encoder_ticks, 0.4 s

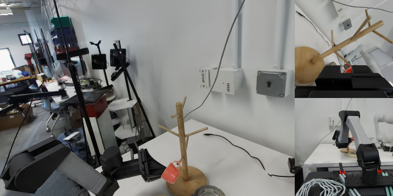R joints 14 141 77 71 44 -66, 575 -12 133, 86 -51 9, -31 -37 88, 5. Camera 299 -411 578, 49 81 -32, 82 -55 -15
2204,3655,2928,2852,2552,1293,5

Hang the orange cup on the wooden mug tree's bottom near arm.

2213,3702,2994,2834,2562,1290,0
